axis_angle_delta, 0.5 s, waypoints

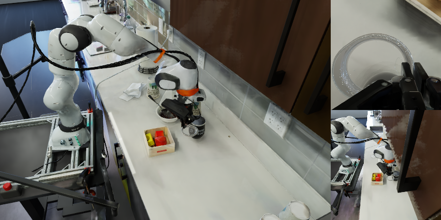R 556 -218 126, 2 2 -100, -55 84 1, 8. Camera 260 -1049 925, 18 76 -63, 97 -23 0

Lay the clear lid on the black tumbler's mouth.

position: 4.4 3.7 4.1; rotation: 0.23 0.02 -0.97 20.4; gripper: 0.0
